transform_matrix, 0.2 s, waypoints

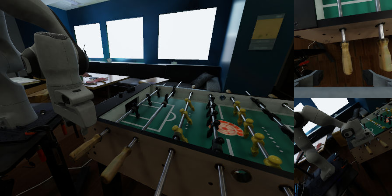R 416 -262 167, -1 0 -100, 78 -62 -1, 78. Camera 621 -629 407, 11 93 -36, 99 -11 0
matrix: 0.620 0.784 -0.010 0.416 0.784 -0.620 -0.003 -0.262 -0.009 -0.005 -1.000 0.167; gripper: 0.078

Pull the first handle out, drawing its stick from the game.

matrix: 0.614 0.790 -0.004 0.420 0.790 -0.614 0.001 -0.268 -0.001 -0.003 -1.000 0.157
